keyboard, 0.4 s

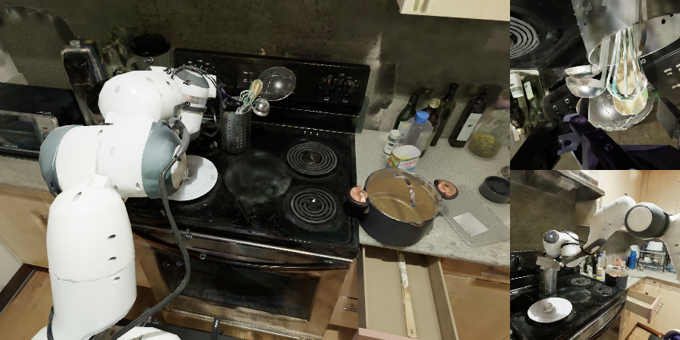R -62 585 978, 63 50 59, -52 -29 80, 67. Camera 877, 0 69 73, 100 -1 0

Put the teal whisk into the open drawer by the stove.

> d20 f18 w20 x1
